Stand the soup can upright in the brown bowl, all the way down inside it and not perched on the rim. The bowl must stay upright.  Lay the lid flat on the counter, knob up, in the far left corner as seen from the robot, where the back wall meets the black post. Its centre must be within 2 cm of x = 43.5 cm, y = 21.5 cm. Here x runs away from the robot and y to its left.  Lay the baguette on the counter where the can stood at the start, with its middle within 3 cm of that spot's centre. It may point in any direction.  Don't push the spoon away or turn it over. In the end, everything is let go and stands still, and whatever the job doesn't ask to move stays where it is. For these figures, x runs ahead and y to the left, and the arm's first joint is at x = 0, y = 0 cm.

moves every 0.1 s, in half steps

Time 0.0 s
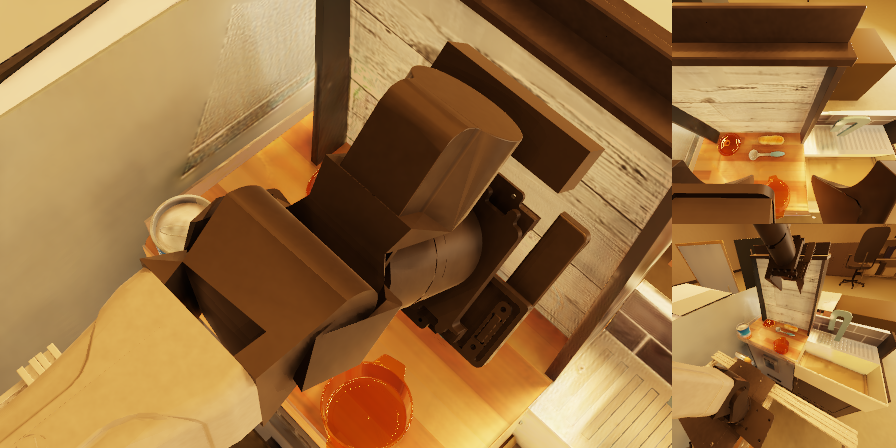C563 R524635307554567550568499427074

R482512508496494501500
R463524515494486502500
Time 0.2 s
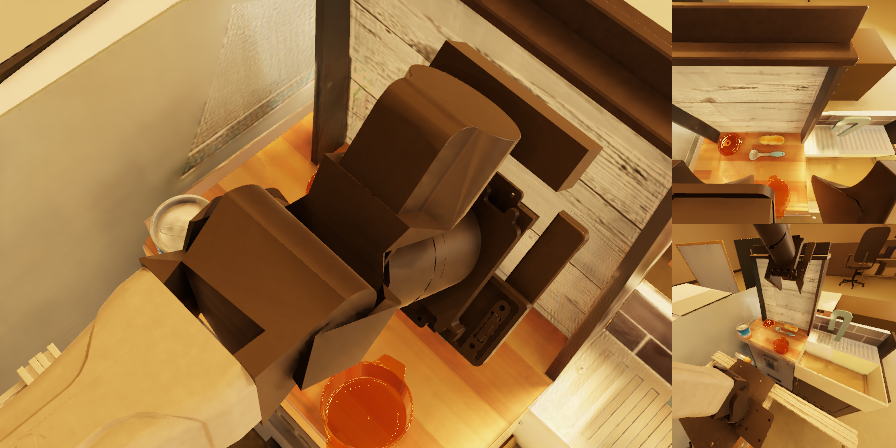C563 R523635308554567551569499428074

R442542521491478505500
R429558521485474507500
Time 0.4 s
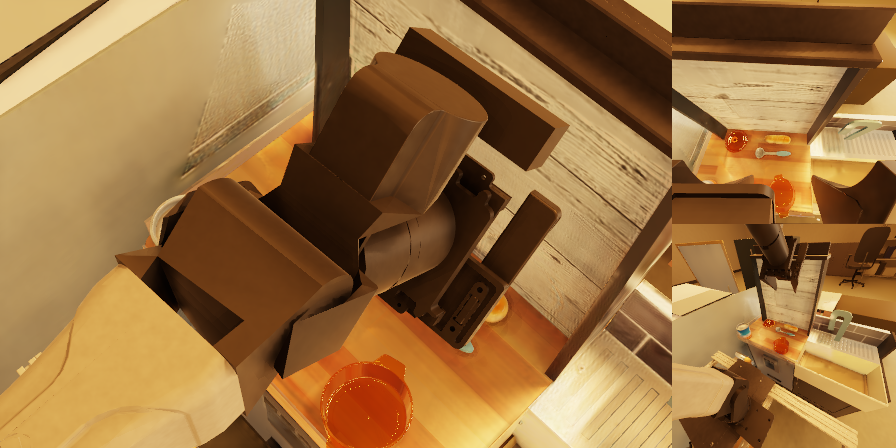C563 R518636310550568554574499433074

R426570518482474508500
R426574518482474508500
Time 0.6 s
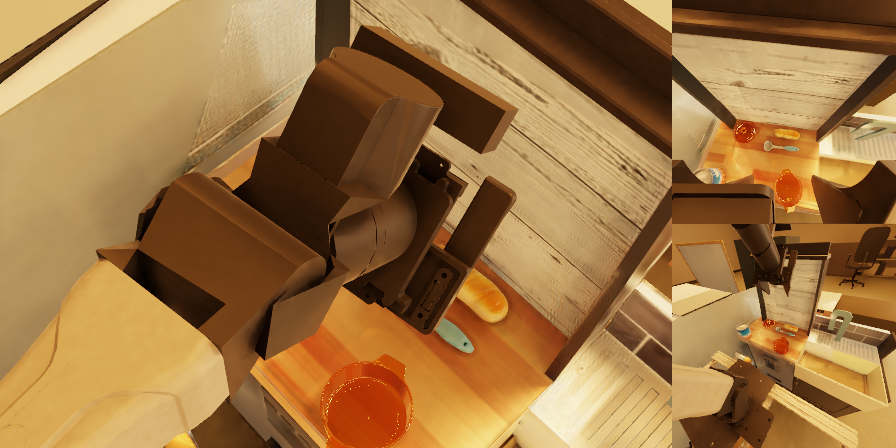C563 R514639313546570555578498438074

R427574514482476508500
R427572514481474506500
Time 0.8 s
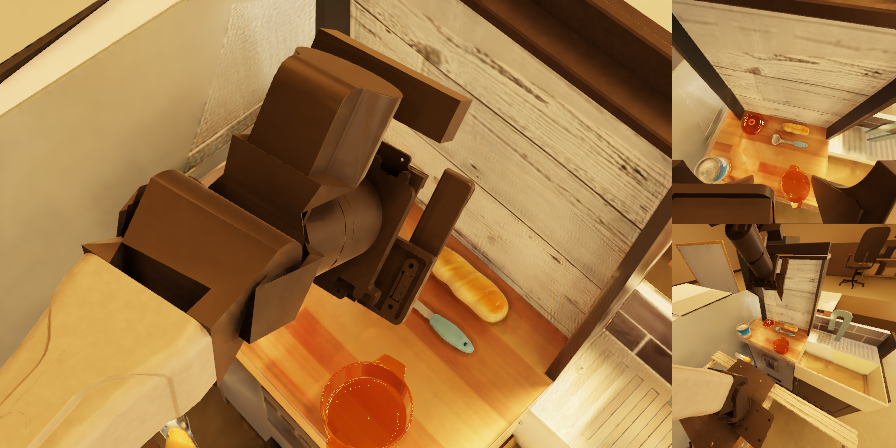C563 R506644315539573556584498445074

R451556506485484505500
R451558506485484505500
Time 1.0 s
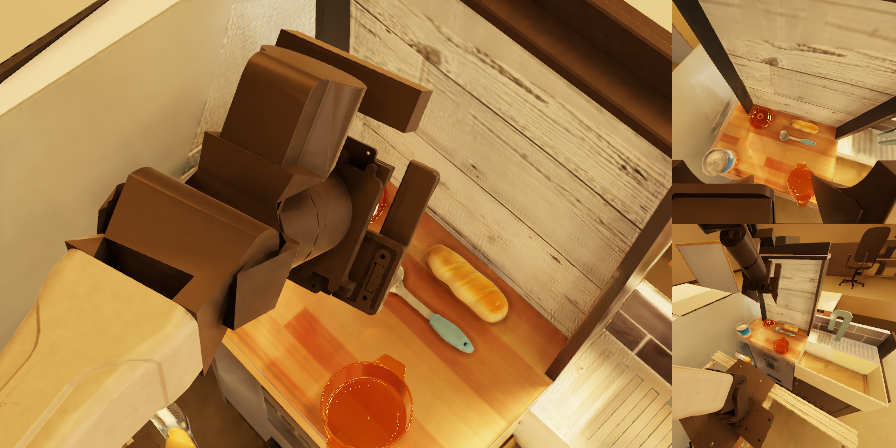C563 R502646317536574557587497450074

R446566508483482506500
R428580511479476507500
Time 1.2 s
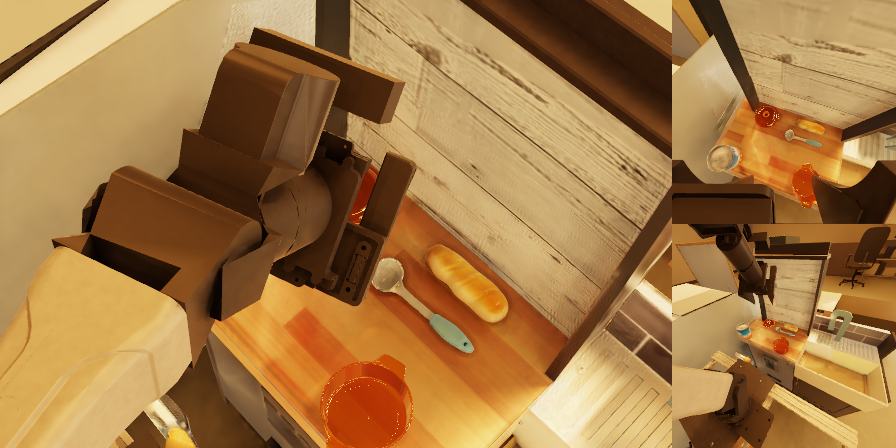C563 R497649319532575558590497456074

R449570504481482506500
R451572504479484507500
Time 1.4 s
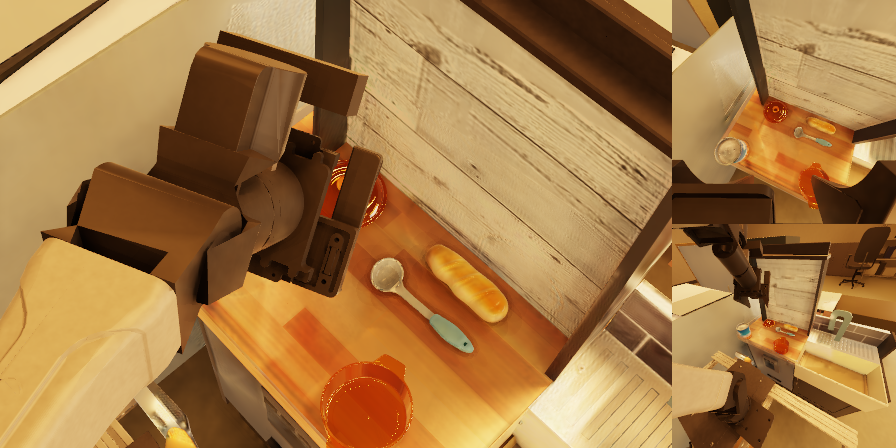C563 R493651320528576558592497460074

R443574506479482507500
R428584511477476508500
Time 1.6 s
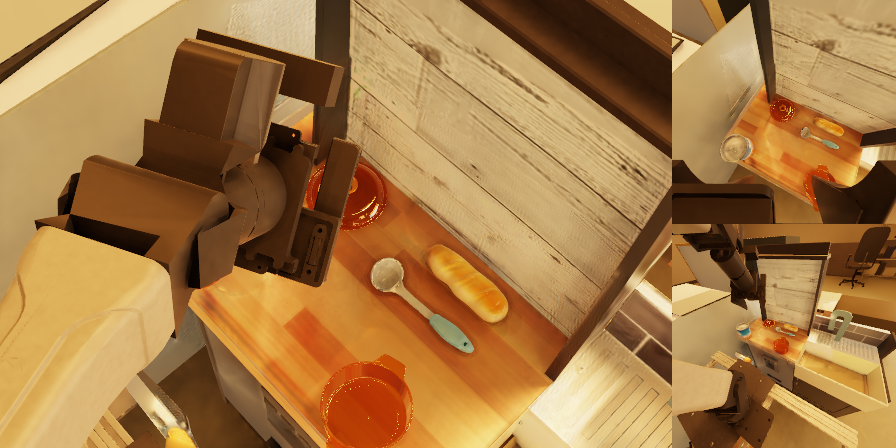C563 R488655323524578558594496467074

R449572500479484507500
R451570497479484507500
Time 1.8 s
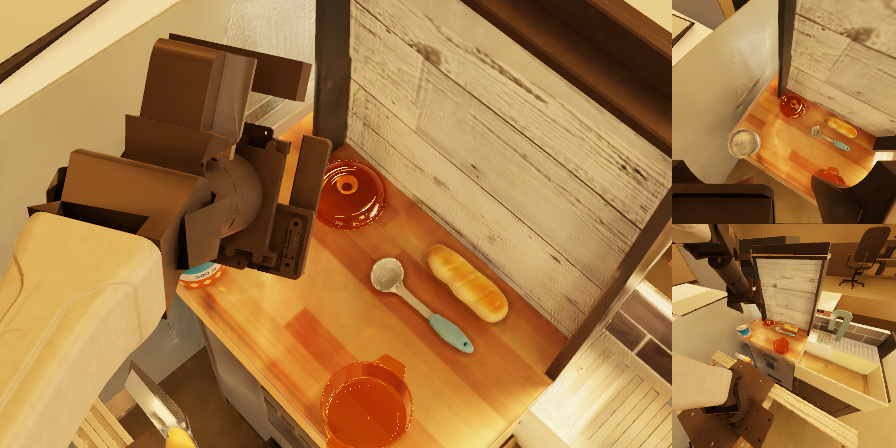C563 R484658324520580557596496472074

R442572502479480507500
R427582508477476508500
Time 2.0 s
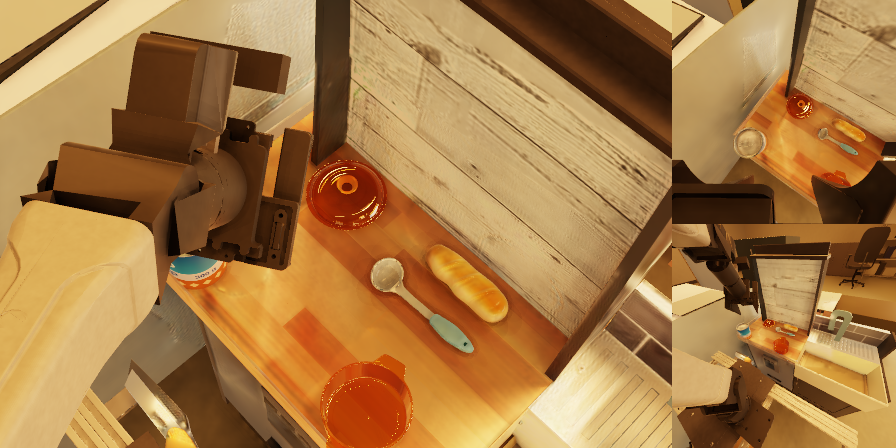C563 R480661326516581556597496478074

R446572497479482507500
R454570496479484507500
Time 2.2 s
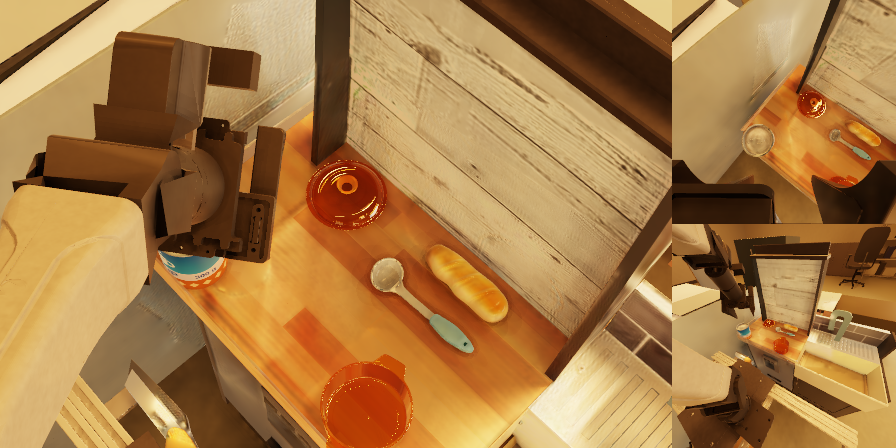C563 R476664328513583554598496483074

R456568500481484506500
R450572502481482506500
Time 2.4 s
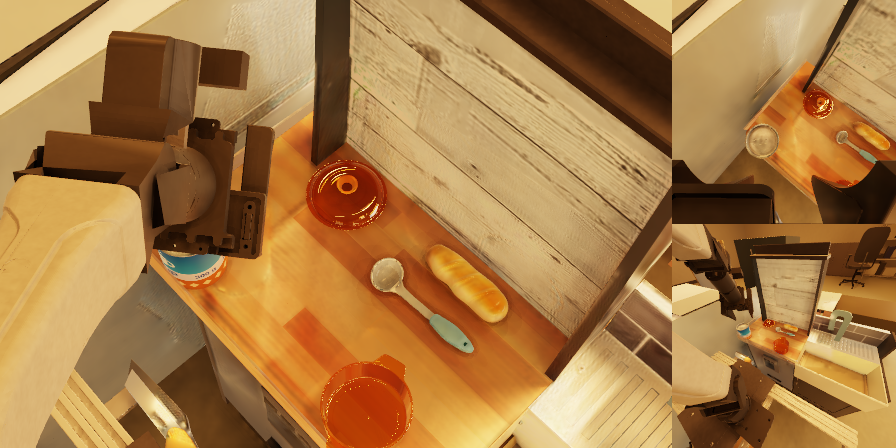C563 R473668329510585552599497487074

R456564500483484506500
R465552497485488505500
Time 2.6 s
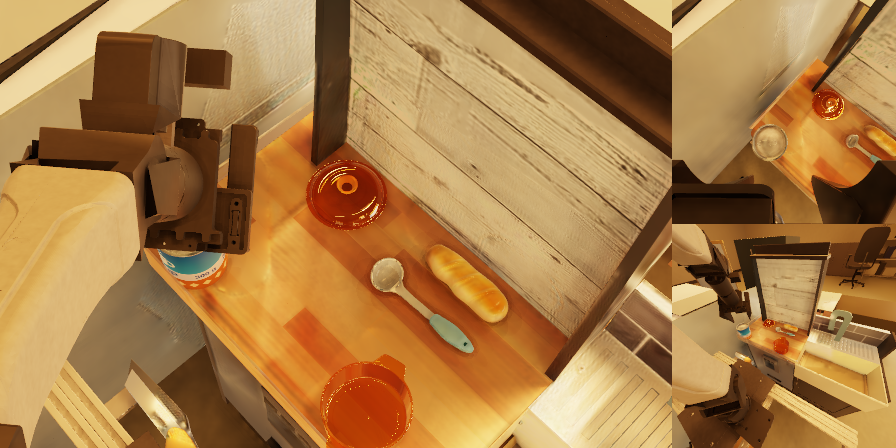C563 R470671330507586551599497490074

R475548496487490504500
R480544498489494504500
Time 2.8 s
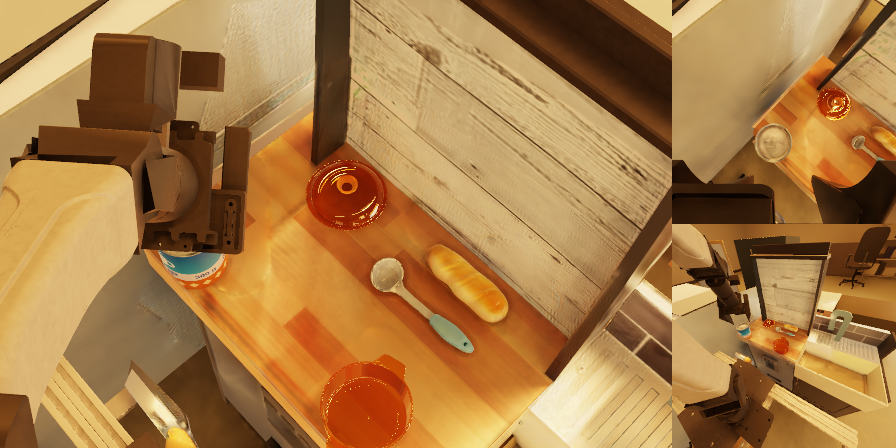C563 R468673331506587550600497492074

R485540499491494503500
R487540498491496503500
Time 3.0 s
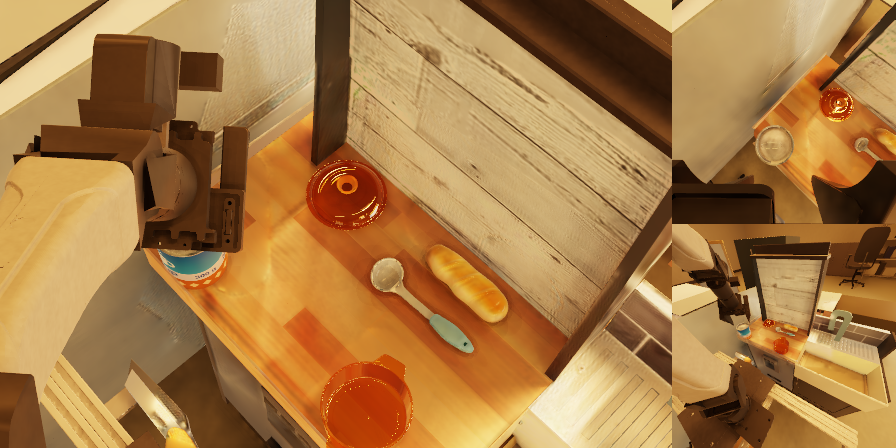C563 R468674332506587549600498493074

R487538498491496503500
R487538498491496503500
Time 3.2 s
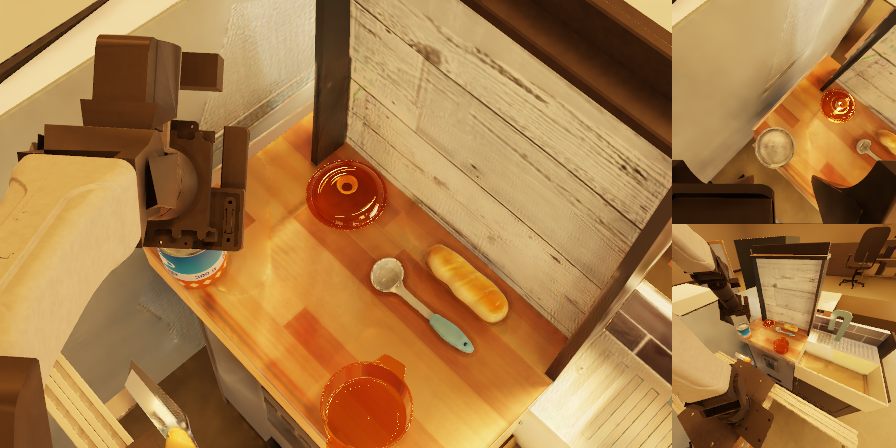C563 R468676333506587549600498493074

R485536499491496503500
R488530496492496503500
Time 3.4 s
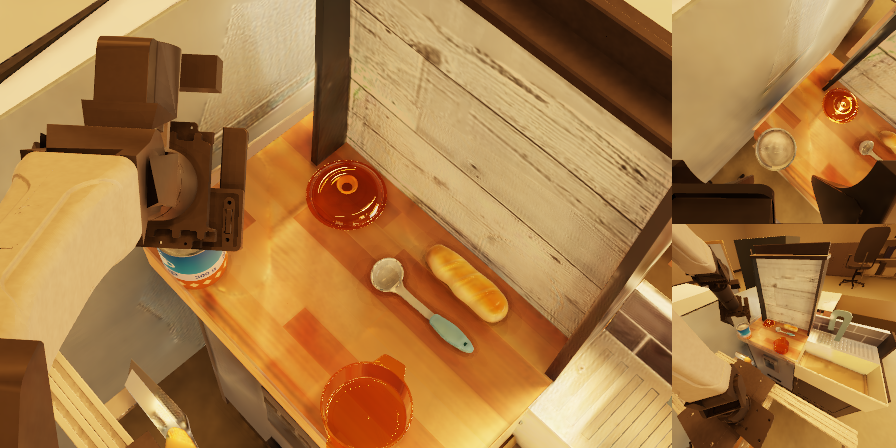C563 R467677333505587548600498493074

R489524493492496503500
R489520493494498502500
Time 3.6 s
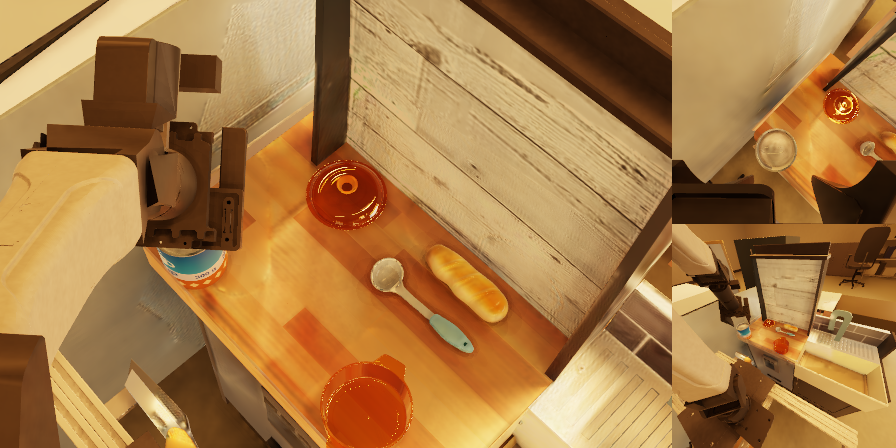C563 R467677333505587549600498494074

R491520491492498503500
R491522491492498503500
R491522491492498503500
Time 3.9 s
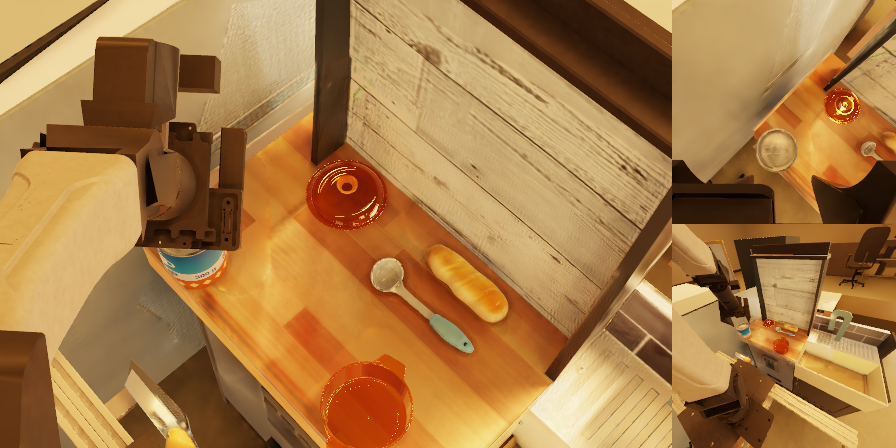C563 R467677333505587548600498494074

R493518492494498502500
R493514492
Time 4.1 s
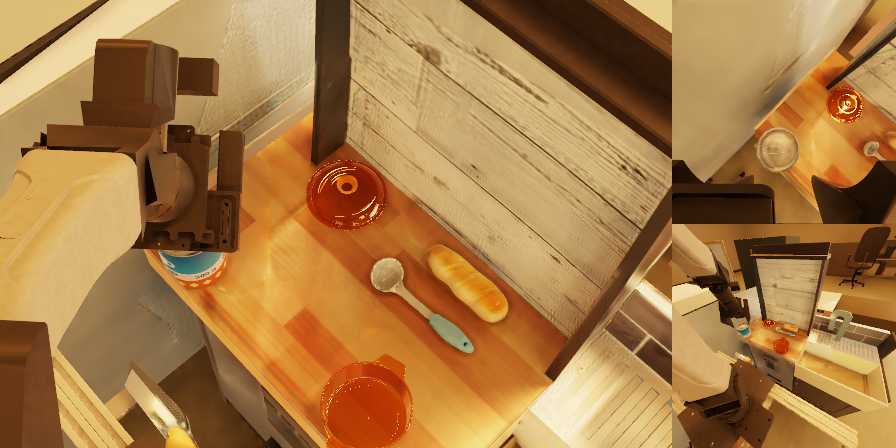C563 R466679333505588547600498494074

R497510492
R497508492
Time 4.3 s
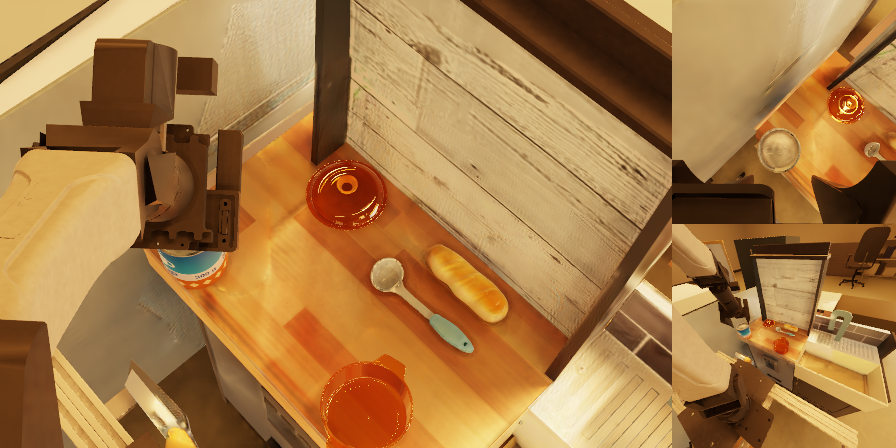C563 R466679333504588547600498495074

R499510492
R499508492
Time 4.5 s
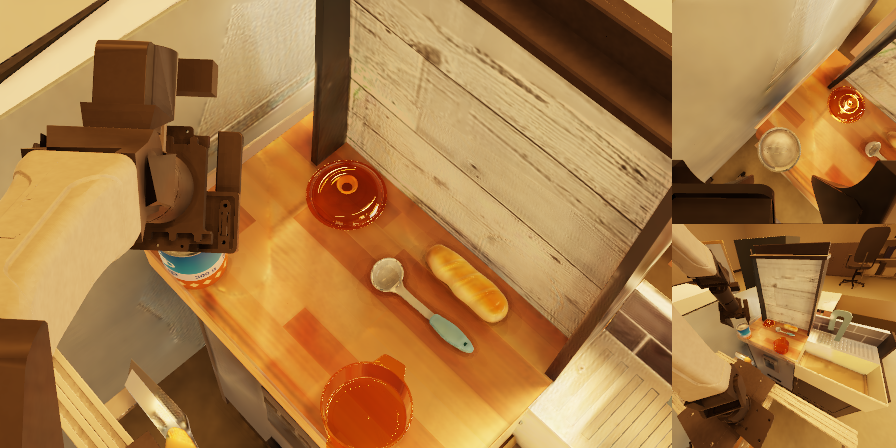C563 R466679333504588547600498495074

R500506494
hold
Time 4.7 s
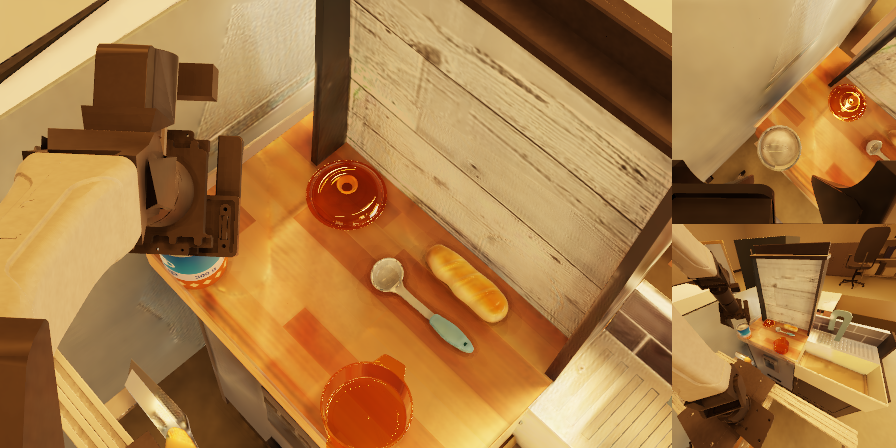C563 R466680332504589546600498495074

hold
hold
R497512509
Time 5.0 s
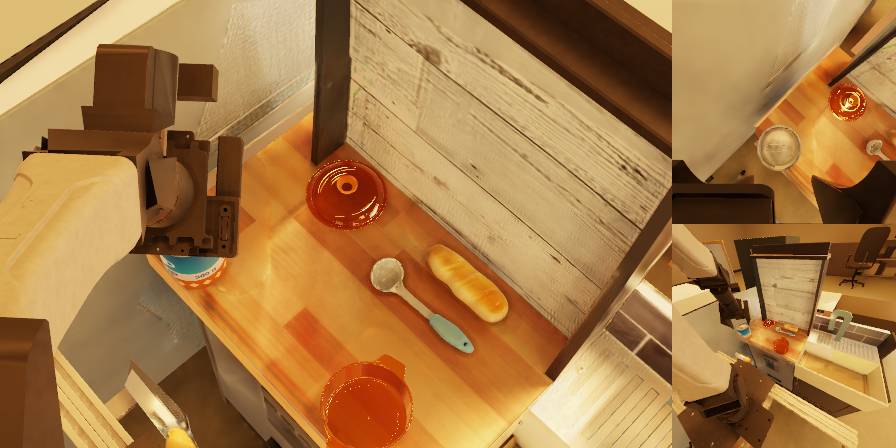C563 R466680333504589546600498495074

R494524519
R494538525
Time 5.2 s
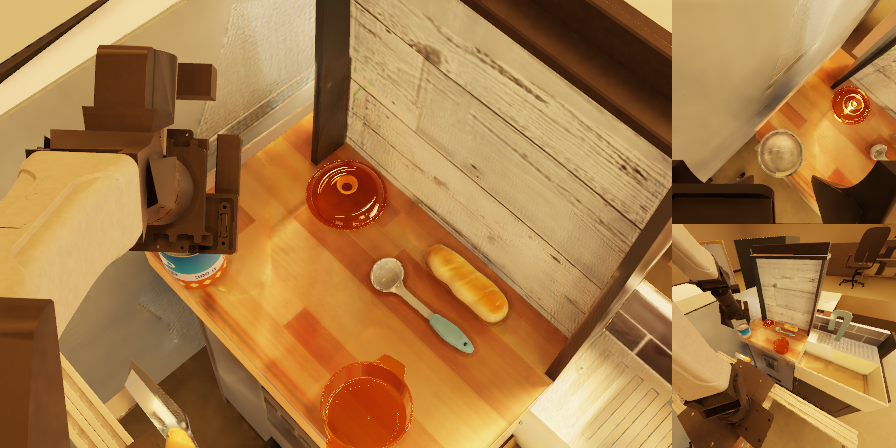C563 R465682334504588547600498495074

R496538525
R498524520
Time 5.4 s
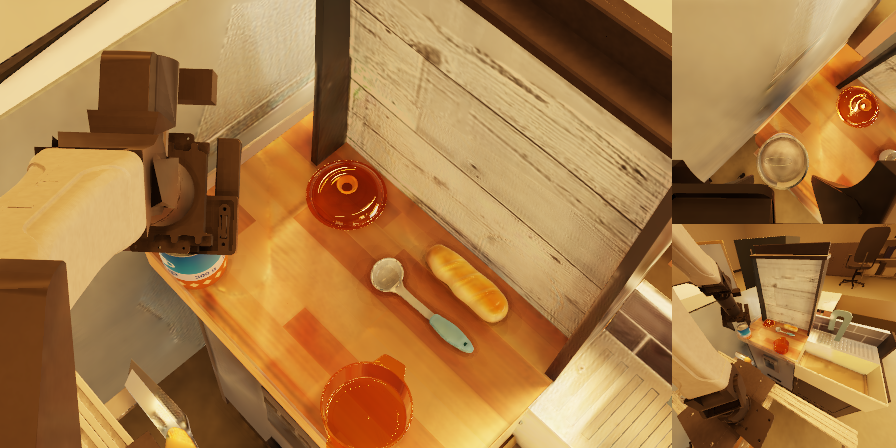C563 R465686336503589546600499496074

R501516521
R502512525
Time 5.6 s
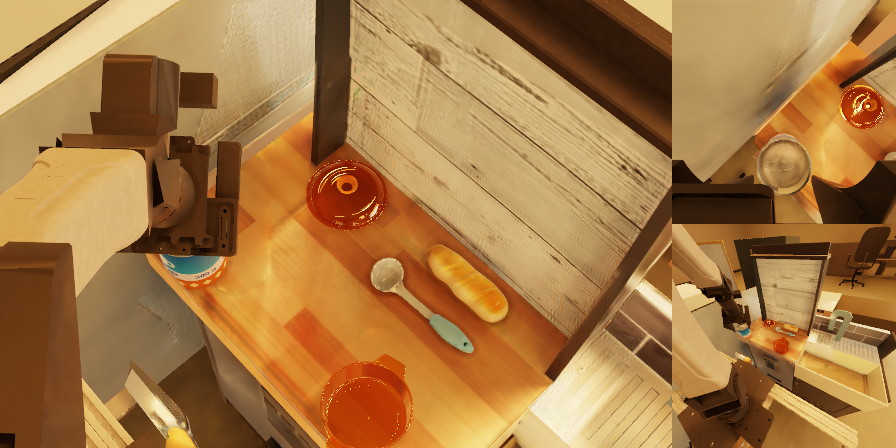C563 R465689336503589545600499496074

R503512527
R504504524
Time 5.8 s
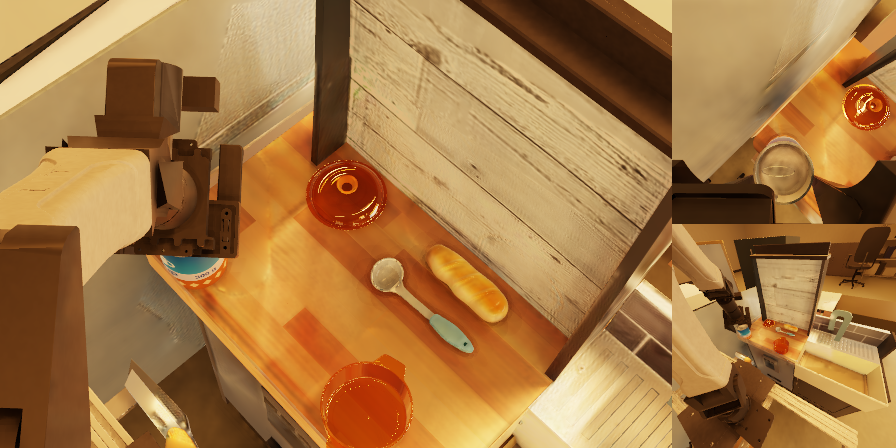C563 R465691337503590544600499496074

R503500527
R504496530506502500500
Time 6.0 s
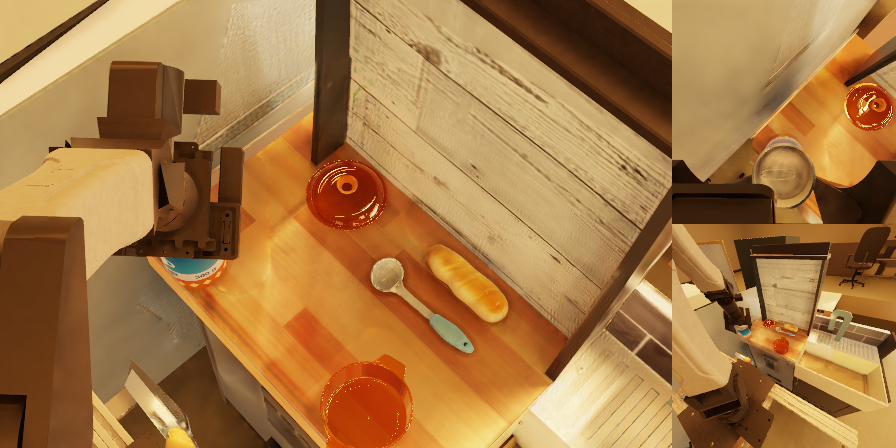C563 R465692337503590544600499496074

R504496532506502500500
R505496534506502500500
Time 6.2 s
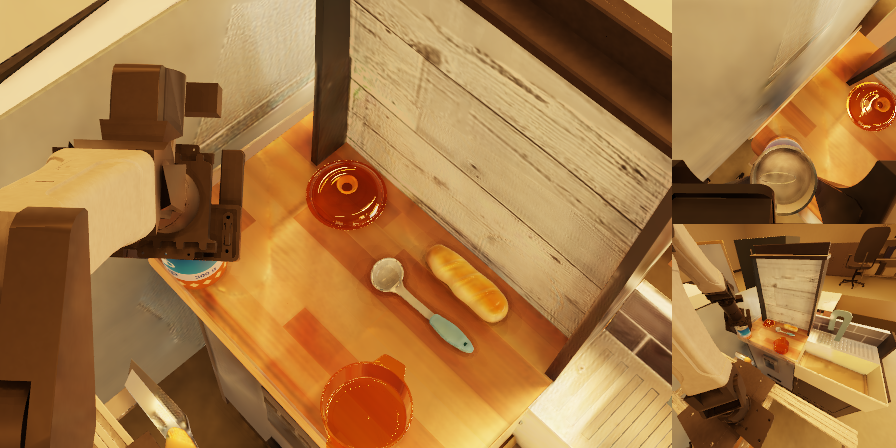C563 R465694337503590543600499496074

R504492537508502499500
R503486535508502499500
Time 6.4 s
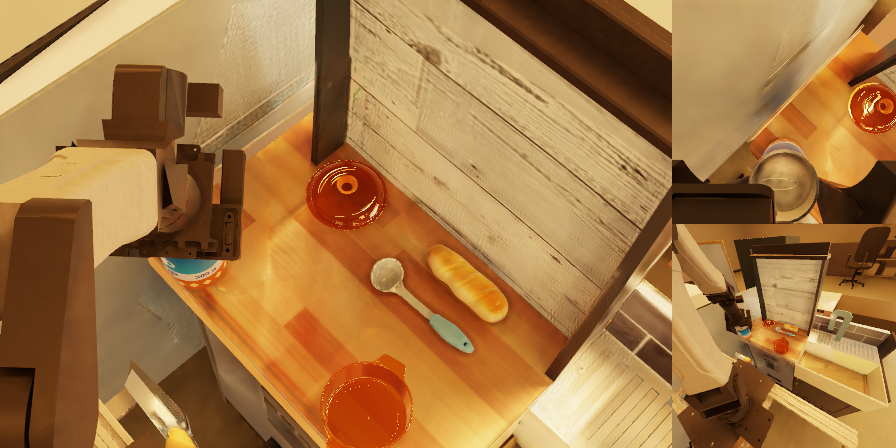C563 R465695338503590543600499496074

R504482530508502499500
R504480530508502499500
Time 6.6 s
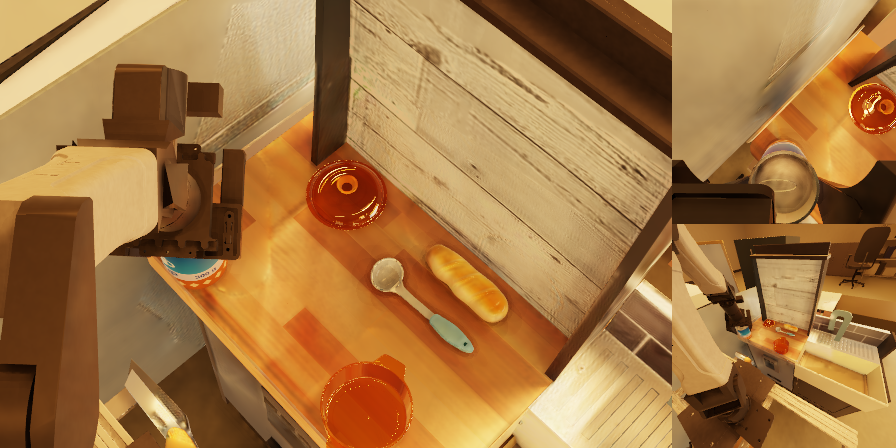C563 R465695338503590543600499496074

R503480528508502499500
R503480528508502499500
R505480528508502499500
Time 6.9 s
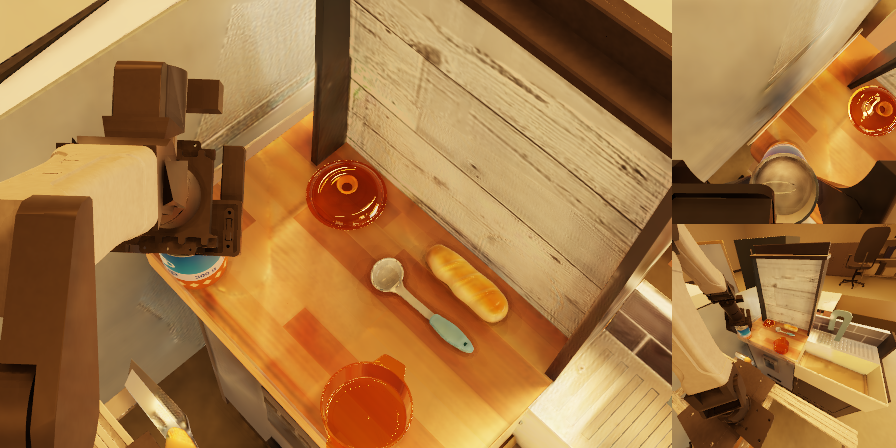C563 R465694340503590544600499495074

R503484522506502500500
R504492511
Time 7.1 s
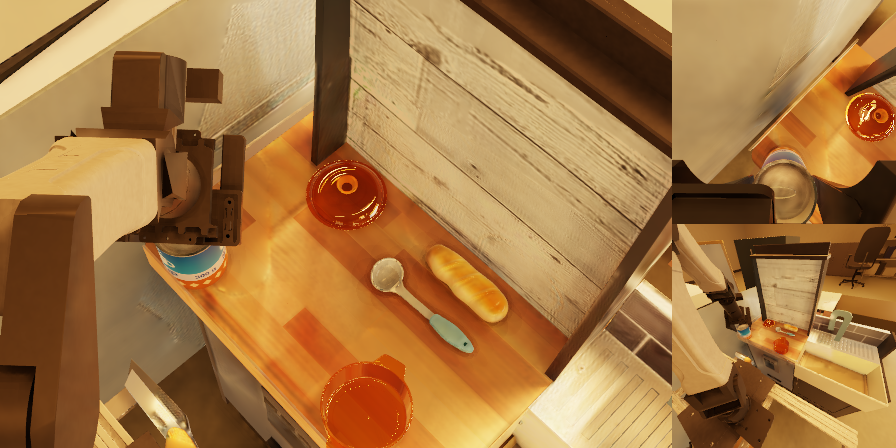C563 R465693342503589546600499495074

R503498503
hold
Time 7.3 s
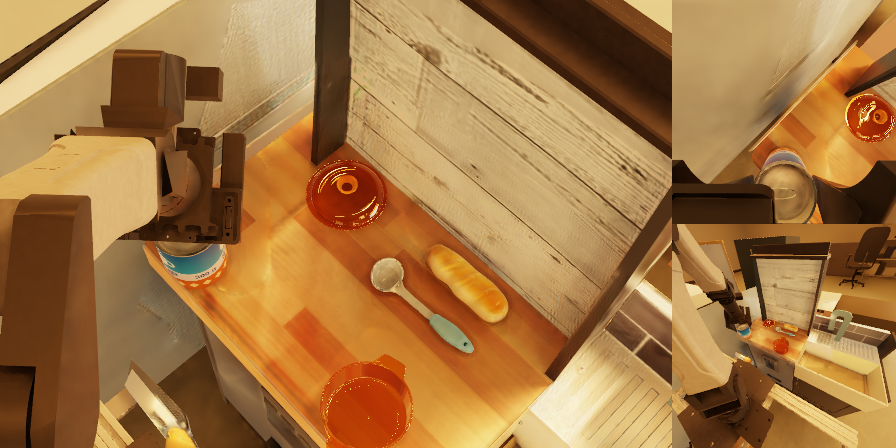C563 R465692342503589546600499495074

hold
R503500501499500498475
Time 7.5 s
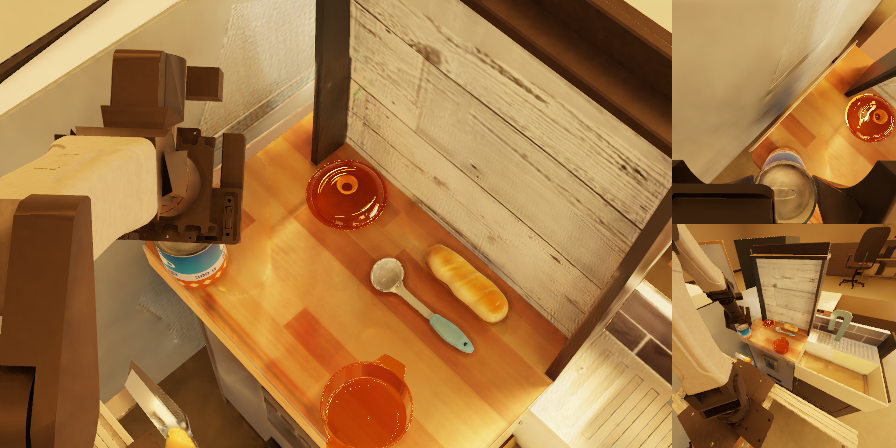C563 R465692342503589546600499495069

R503500501499500498475
R502500499500500500486
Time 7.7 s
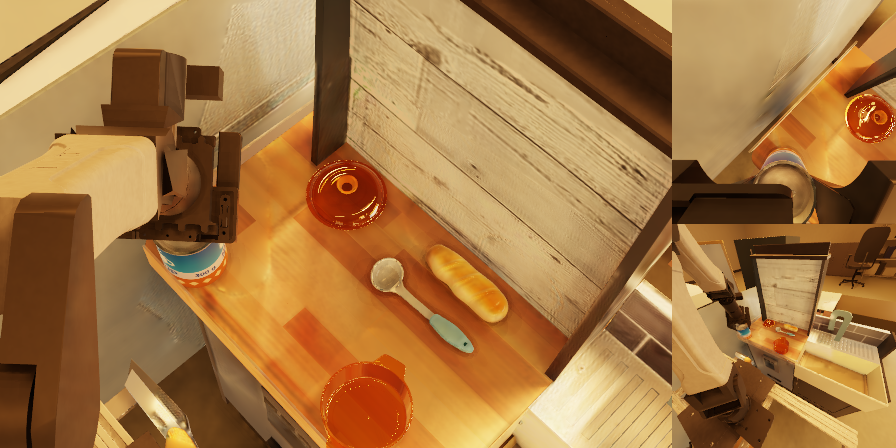C563 R465692342503589546600499495062

R501500497500500500488
R499500498500500500488
R499500498500500500488
R501484504504500499490
R501468508510500499490
R503430509510500499490
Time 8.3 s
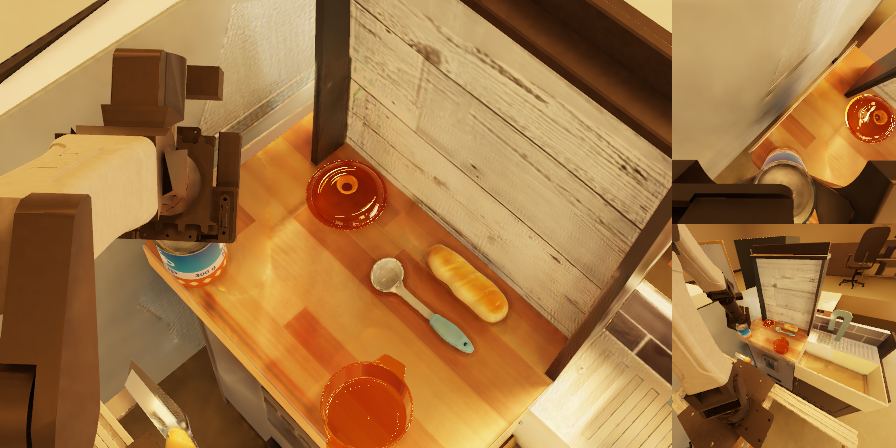C563 R465692342503589546600499495061

R503392509508500499490
R522386497511506501490
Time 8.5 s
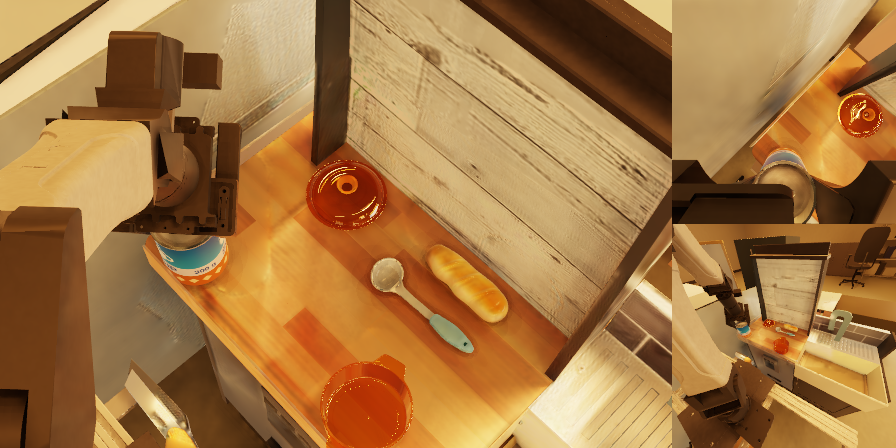C563 R466686341505589545600498494061

R538404481513514502490
R554432459509520501490
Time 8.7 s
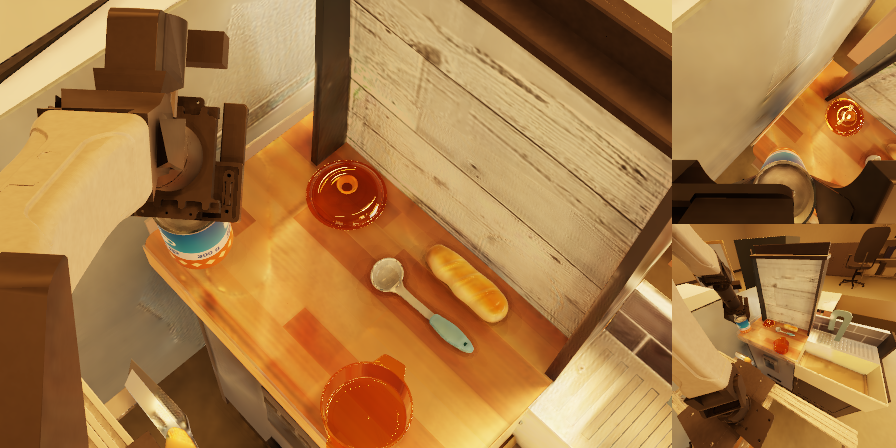C563 R469678340506588548600498490061

R561460444503522501490
R559480432501522502490
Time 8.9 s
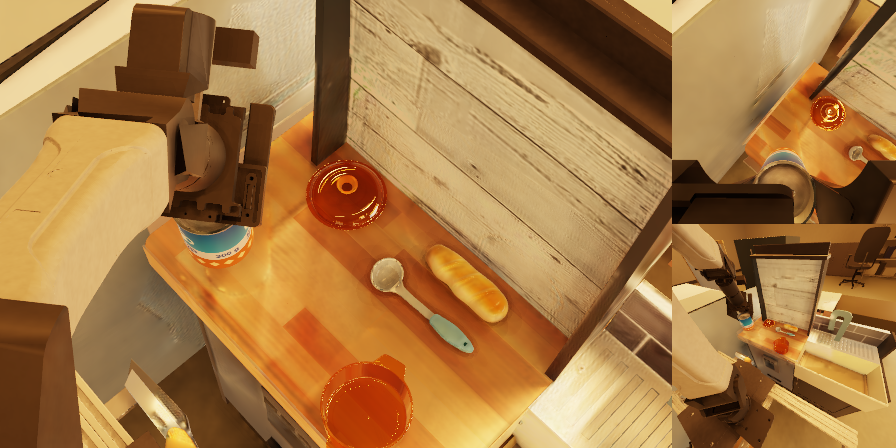C563 R475674338510587549599498484061

R560494421497522503490
R539500434497516503490
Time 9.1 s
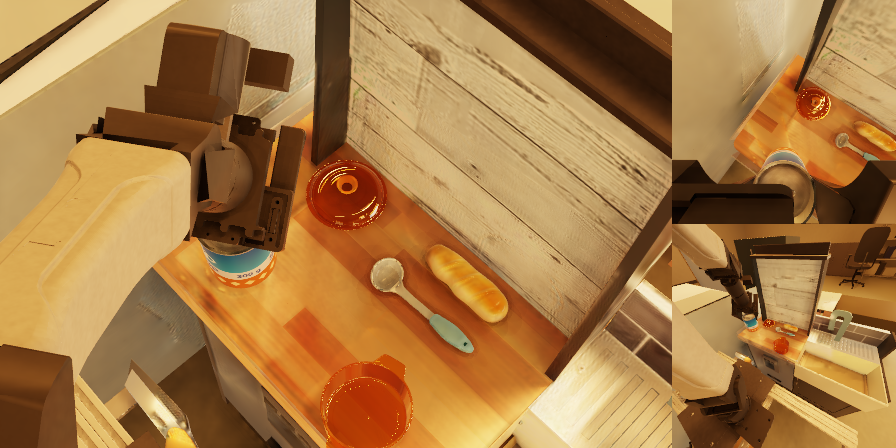C563 R480674333513587548597498477061

R538498437499516503490
R541496434499516503490
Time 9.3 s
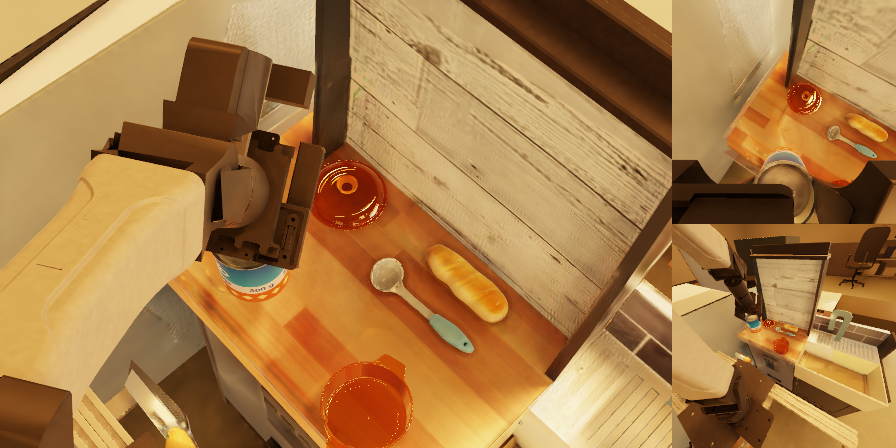C563 R484674329515587547596499472061

R554496423496520501490
R541496438498514501490
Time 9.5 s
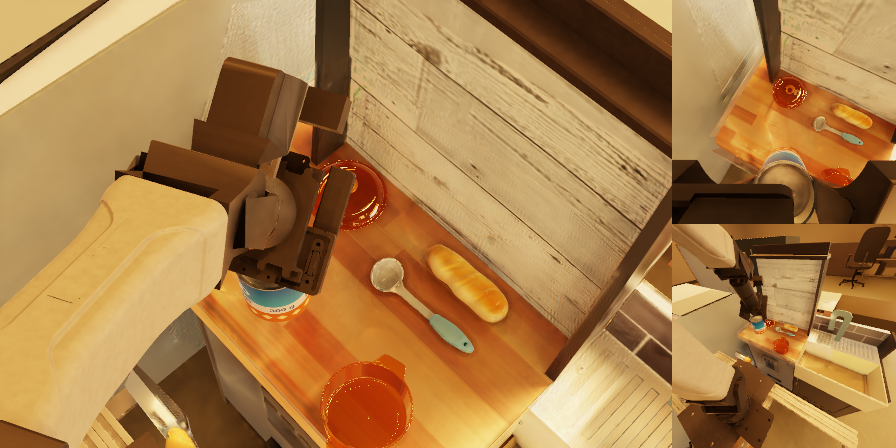C563 R489673324518587545594499465061

R537498439498514501490
R539500432497514503490
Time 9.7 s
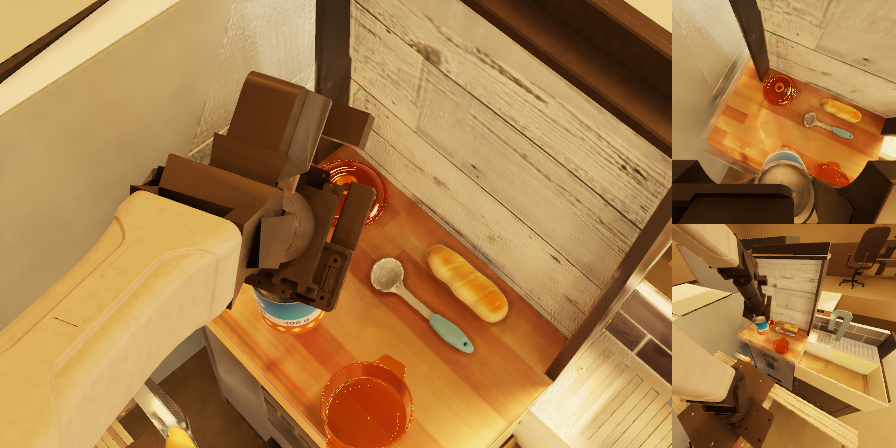C563 R492673322520587545593499462061

R550500422497518503490
R537500439498512501490
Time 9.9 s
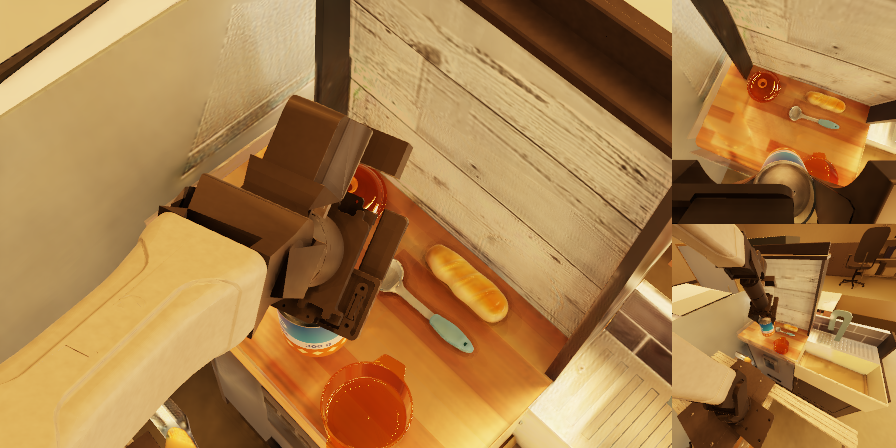C563 R498673316523588542589499454061

R532504443498510501490
R527508442497508503490
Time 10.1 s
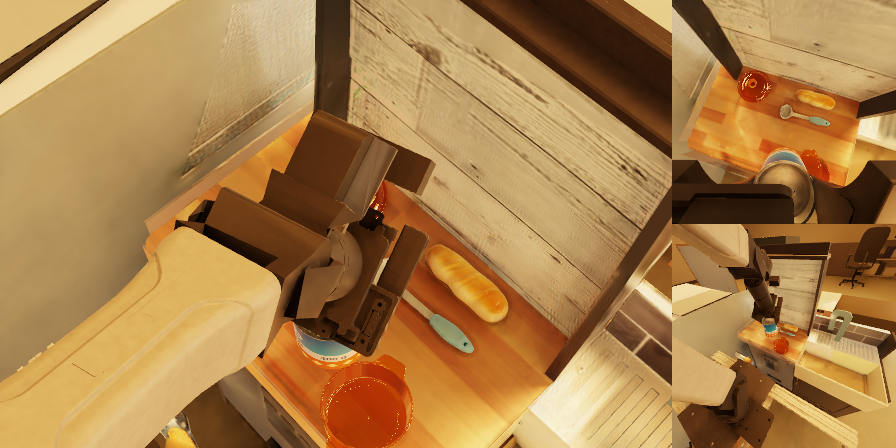C563 R502672313525588541587499451061

R529510440497510503490
R522510446497508503490
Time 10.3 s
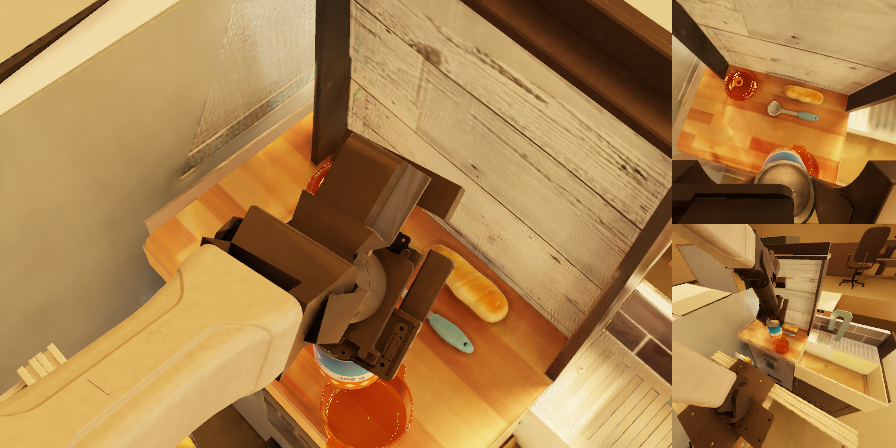C563 R506673309526588539585499447061

R513508456499504503490
R502506468
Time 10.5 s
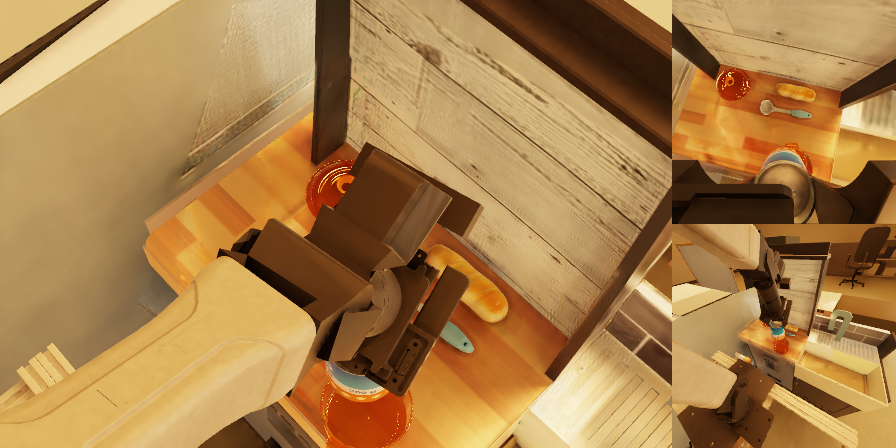C563 R508673307527588538583499444061

R496512474
R493518479499498503490
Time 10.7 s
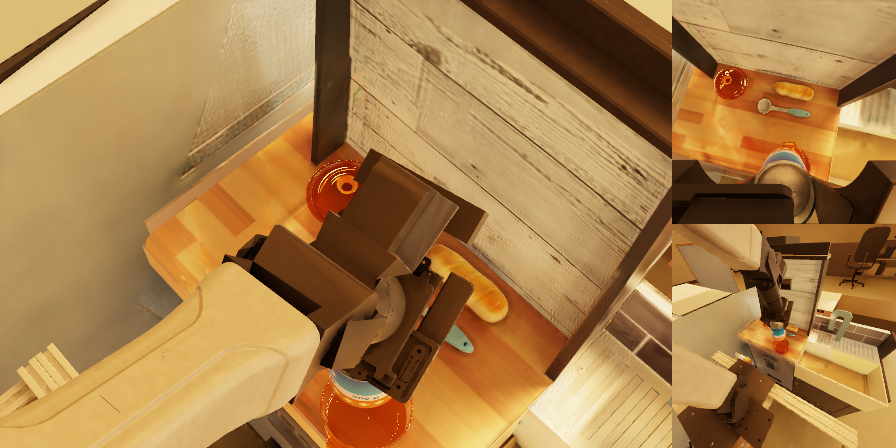C563 R508674306527588538583499444061

R495522478
R497520480
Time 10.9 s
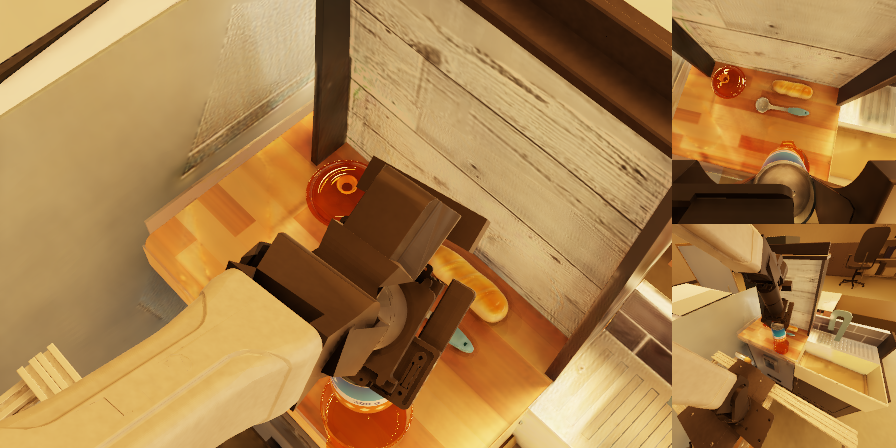C563 R509675305527588538583499444061

R497522480498500501490
R496524480
